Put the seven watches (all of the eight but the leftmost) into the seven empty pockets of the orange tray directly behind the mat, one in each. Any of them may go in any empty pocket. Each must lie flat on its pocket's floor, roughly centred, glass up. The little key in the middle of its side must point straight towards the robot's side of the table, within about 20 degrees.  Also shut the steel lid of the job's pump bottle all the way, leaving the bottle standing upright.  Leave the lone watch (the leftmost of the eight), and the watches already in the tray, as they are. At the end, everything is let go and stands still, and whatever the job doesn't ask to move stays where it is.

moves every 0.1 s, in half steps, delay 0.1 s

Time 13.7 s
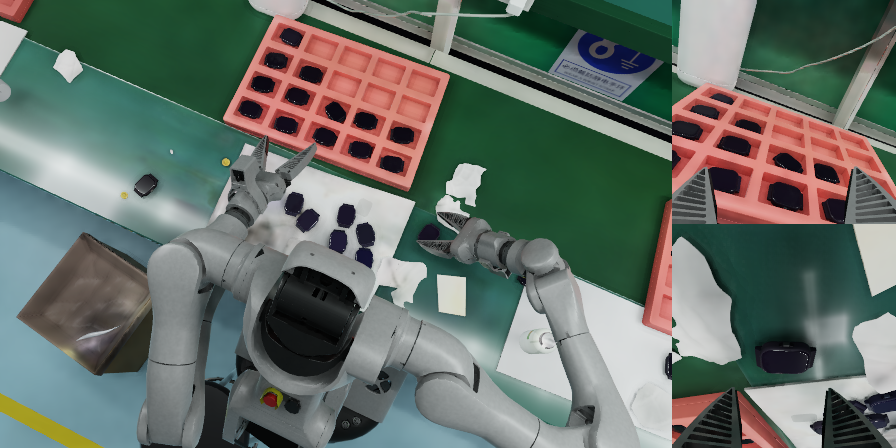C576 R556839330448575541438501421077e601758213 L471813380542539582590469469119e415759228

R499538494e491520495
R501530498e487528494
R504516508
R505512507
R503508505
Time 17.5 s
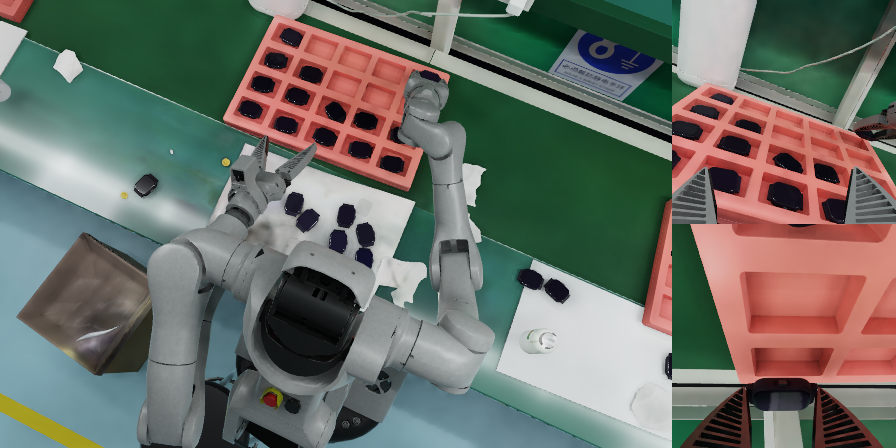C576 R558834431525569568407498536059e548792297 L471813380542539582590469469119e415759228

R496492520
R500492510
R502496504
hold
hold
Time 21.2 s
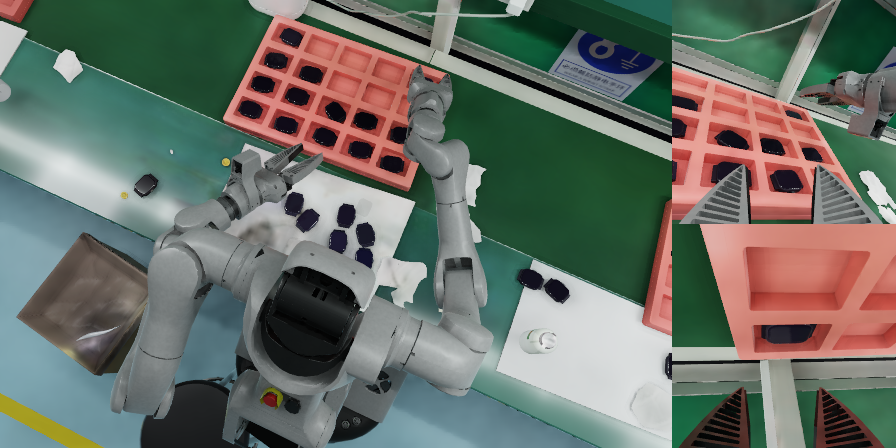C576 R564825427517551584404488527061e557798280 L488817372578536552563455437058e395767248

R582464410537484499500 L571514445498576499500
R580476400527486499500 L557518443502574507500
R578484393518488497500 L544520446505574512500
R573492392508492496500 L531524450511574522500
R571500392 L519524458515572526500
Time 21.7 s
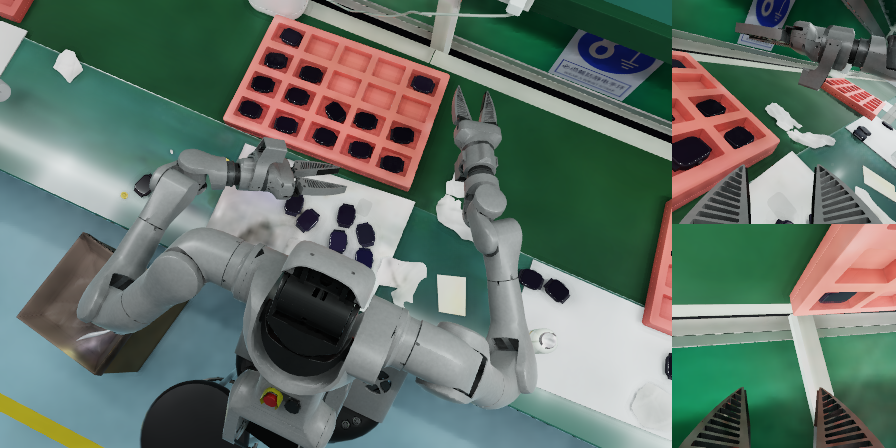C576 R585815404507529595402483513061e577798242 L503822355591542493513458410058e379770290

R568504393490500497500 L510524466521570528500
R565508393480504496500e545442418 L501526480526566532500
R561512392473506496500e543440435 L498520496533560532500
R561514392470510496500 L494516513540556530500e542402651
R557514389466512498500 L497510523541552526500e549416626
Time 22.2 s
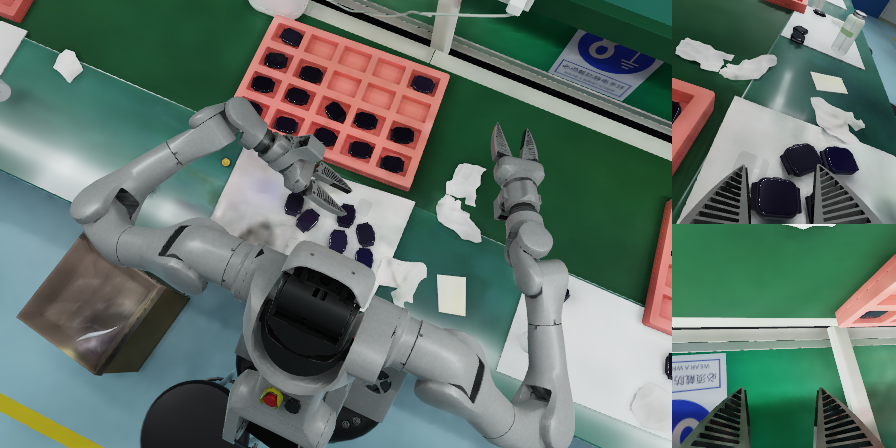C576 R607812375515546588403489522061e588785223 L504832343557570457464474410058e383757334

R556512388466512498500 L501502540545546521500
R555504390468514497500 L514490545551546514500
R552500390468514497500 L525486542552550509500
R543492401474510497500e525456479 L532484527553554505500
R541488409480508496500 L540480520552556499500e554478560
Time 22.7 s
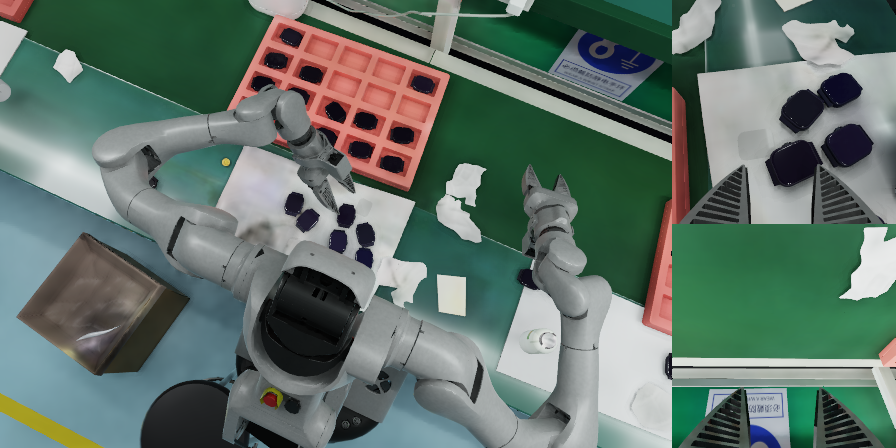C576 R620809351525563573406497535061e593777218 L505835348532590471433500426058e395749354

R526500431483506499500 L537482502548558498500e548470552
R515504453488504498500 L533478507547556497500
R509502479 L524482496540554499500
R501504493e506476484 L516486493536552501500
Re508474484 L513486500534548502500
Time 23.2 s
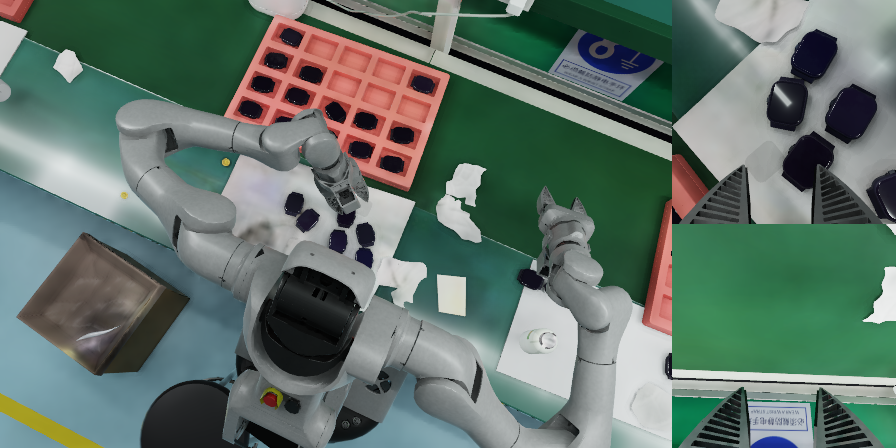C576 R624808340528569567407501538061e595771214 L509836343519598492405517475058e411740368

R497504500 L510486500535544505500
L504486501534542510500e599412553
R503496503 L503484505534542512500
L507482514534540512500
L496490505532536518500
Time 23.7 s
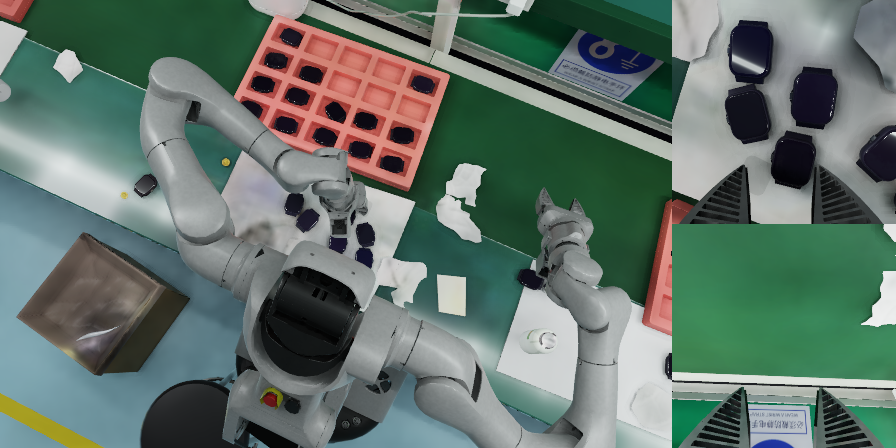C576 R624809340527569567407501538061e595769212 L506837340508599510401507511058e431726377

Re505484491 L498492506524524515500e632420500
Re505482491 L501492506516516508500
R497506497 L503496505507508504500
L503498503e514486496
Le505488497
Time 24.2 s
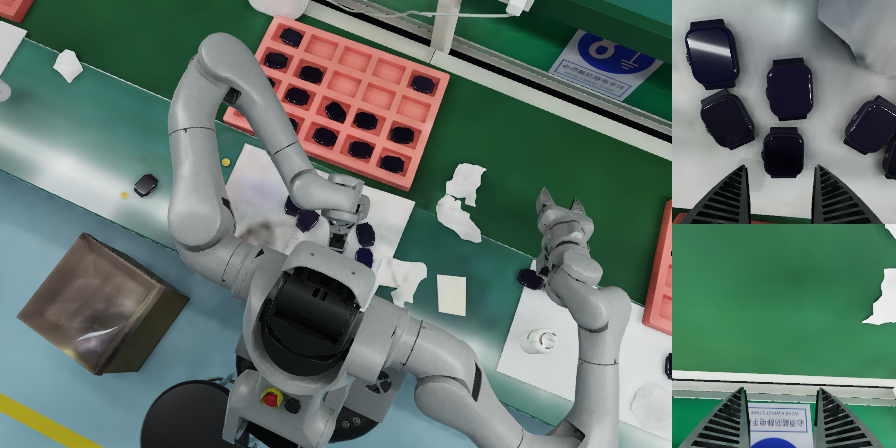C576 R624808340528569567407501538061e596767212 L504837340502598521403497524058e452714378

L503498503
hold
hold
hold
hold
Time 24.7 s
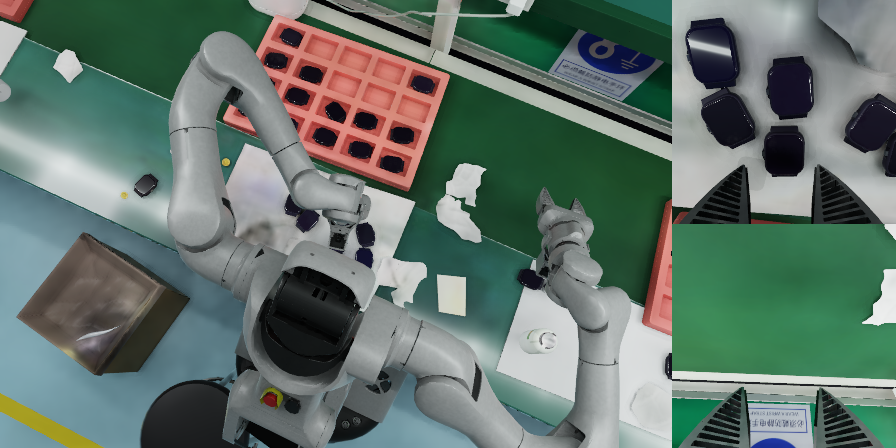C576 R624809340528569567407501538061e596767212 L505836340503598521403497524058e453714377

L499512504
L496522507
L501528508
L501532506e526486493
L502530501e536478491
L508518506
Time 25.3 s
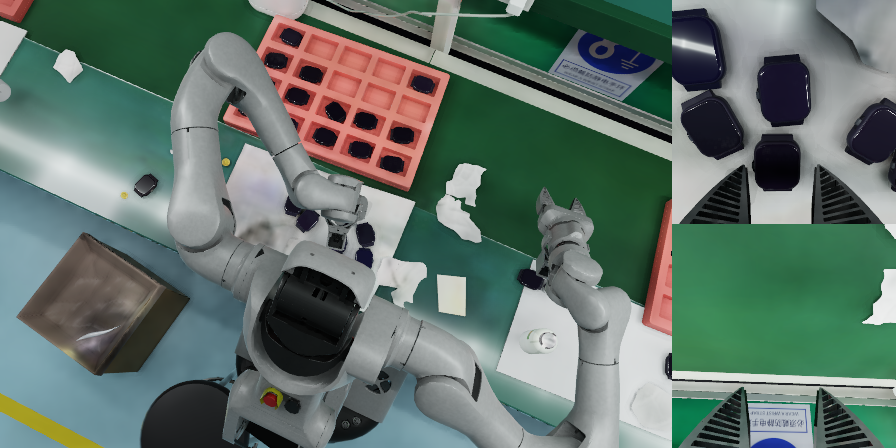C576 R624809340528569567407501538061e596767211 L504844342502598520403497523058e455713377

L503512503
L503508500e522484492
L504504498500500497479e519482492
L505498504501500498479
L500498500500500500491
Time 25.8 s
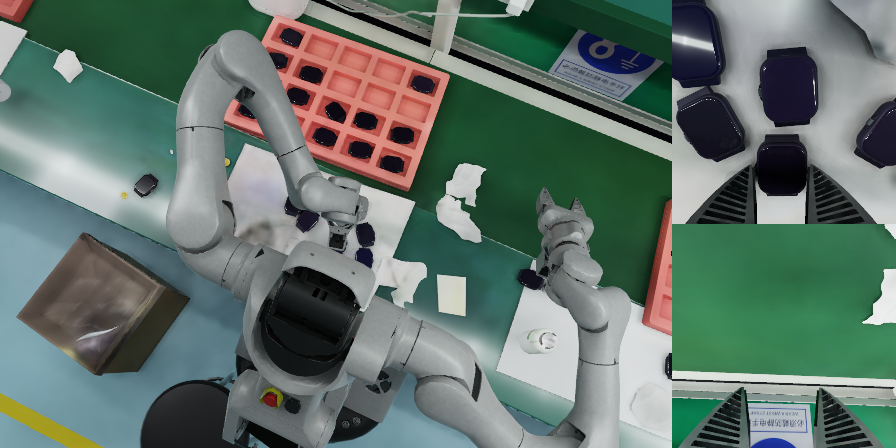C576 R624808340528569567407501538061e596767211 L504846342503598521403498523045e460711376

L501500498500500500493
L501498498500500500493
L501498498500500500493
hold
hold
